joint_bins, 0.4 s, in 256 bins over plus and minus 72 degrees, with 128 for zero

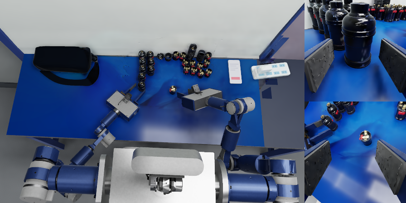R joints -84 99 86 -131 19 107 -6, 403 -107 180, 43 48 -77, 42 -86 -30, 54. L joints -71 -89 123 -89 27 -6 -18, 471 117 27, 79 -58 -21, -59 -81 1, 56. Camera 1 37 1297, 30 0 -95, 5 -100 1

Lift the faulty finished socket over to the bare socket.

128 128 128 128 128 128 128 161 126 127 128 130 128 128 128 161
